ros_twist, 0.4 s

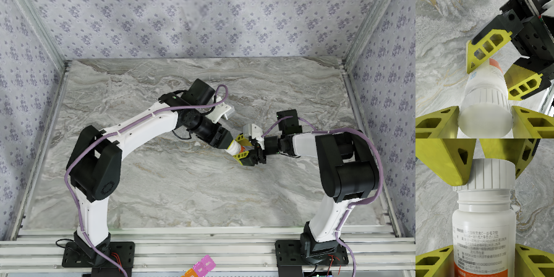R 299 -102 82, 6 93 -35, 100 -7 -2, 42. L 304 -60 133, -4 -63 -78, -67 -56 49, 39. Camera -164 -15 963, 50 0 -87, -1 -100 -1

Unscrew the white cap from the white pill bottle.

right_twist: {linear: {x: 0.000, y: 0.000, z: 0.000}, angular: {x: 0.00, y: 0.00, z: 0.00}}
right_gripper: {position: 0.000}
left_twist: {linear: {x: 0.000, y: 0.002, z: 0.000}, angular: {x: 0.00, y: 0.00, z: 0.00}}
left_gripper: {position: 0.000}
